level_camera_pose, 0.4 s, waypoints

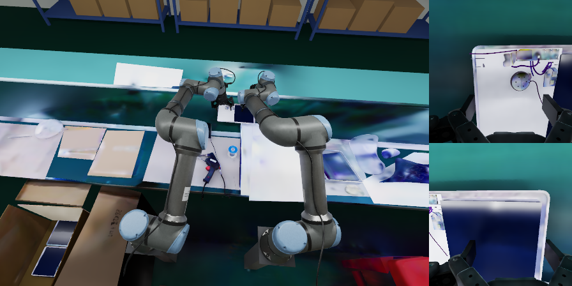R 250 1044 983, -22 97 1, 97 22 -7, 88. L 87 1041 996, 23 97 -2, 97 -23 -7, 87. Camera 1079, 2 82 57, 100 -2 0
R562761496478597501597522493088 L522760499523597498597477493087

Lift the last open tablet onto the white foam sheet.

R567760491477597502597523492088 L527760494522597498597477492088
